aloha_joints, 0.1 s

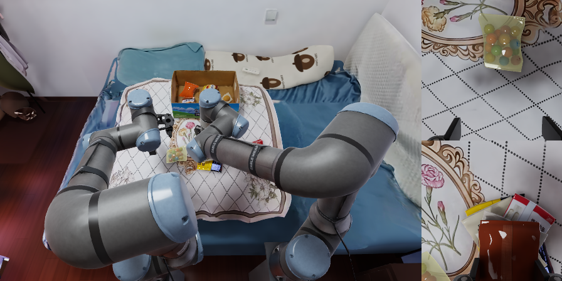R joints -45 -105 -110 -53 89 72, 480 23 88, 3 1 -100, -45 -89 -2, 58. L joints -74 -88 -124 -52 93 96, 460 267 127, 9 7 -99, -98 -17 -10, 87. Camera -102 20 988, 56 0 -83, -2 -100 -1
[-1.291, -1.531, -2.166, -0.910, 1.619, 1.676, 0.99, -0.789, -1.825, -1.922, -0.933, 1.555, 1.248, 0.66]

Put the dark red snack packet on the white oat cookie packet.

[-1.291, -1.531, -2.166, -0.910, 1.619, 1.676, 1.00, -0.791, -1.820, -1.922, -0.936, 1.556, 1.246, 0.65]
